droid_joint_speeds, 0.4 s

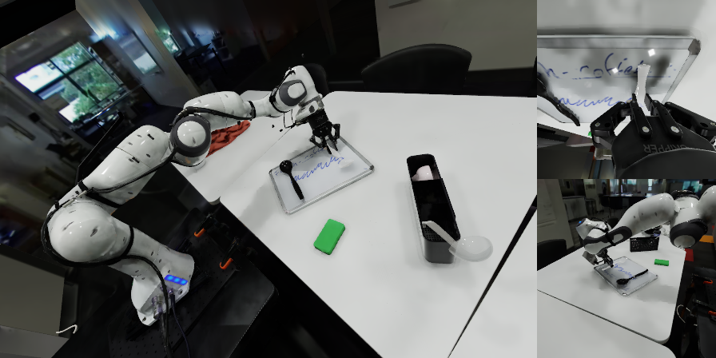R joints 10 84 -32 -36 8 102 117, 733 -117 32, -22 -39 -90, 87 -50 0, 24. Camera 217 -627 620, 29 72 -63, 65 -63 -42

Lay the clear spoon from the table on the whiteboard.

[-0.01, -0.01, 0.03, -0.01, -0.03, 0.01, 0.01, 1.00]
